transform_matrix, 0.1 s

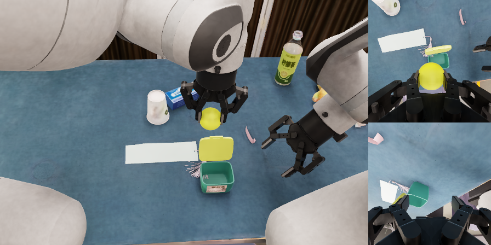R 260 -242 111, -19 59 -79, -87 -48 -15, 77. L 275 -69 251, 0 -1 -100, -10 -100 1, 38. Camera -171 -2 747, 65 -1 -76, 1 -100 3
right matrix: 0.462 -0.866 -0.192 0.260 -0.652 -0.479 0.588 -0.242 -0.601 -0.147 -0.786 0.111; gripper: 0.077
left matrix: 0.995 -0.098 0.000 0.275 -0.098 -0.995 -0.013 -0.069 0.002 0.013 -1.000 0.251; gripper: 0.038

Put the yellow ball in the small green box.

right matrix: 0.462 -0.866 -0.193 0.260 -0.652 -0.479 0.588 -0.242 -0.601 -0.146 -0.786 0.111
left matrix: 1.000 0.009 -0.003 0.261 0.009 -1.000 -0.001 -0.085 -0.003 0.001 -1.000 0.208; gripper: 0.000
